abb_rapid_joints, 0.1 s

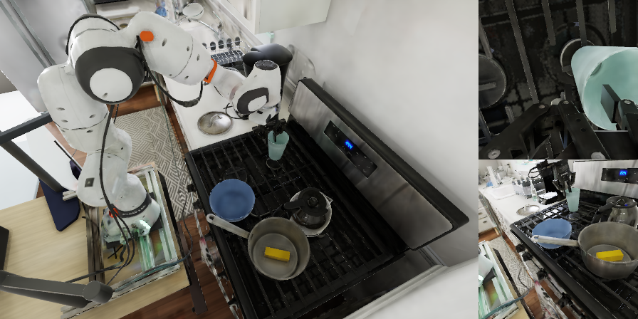R joints -19 7 22 -128 -8 142 110, 575 17 159, 14 -3 -99, 97 -19 14, 35. Camera 183 -535 867, 26 57 -78, 91 -41 0
MoveAbsJ [-19.1,6.6,21.6,-127.8,-7.5,142.0,110.0], vmax, fine, tool0;
g_MoveTo 34.7;

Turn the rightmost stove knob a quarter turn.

MoveAbsJ [-20.1,-4.3,19.9,-133.4,-7.7,137.0,111.0], vmax, fine, tool0;
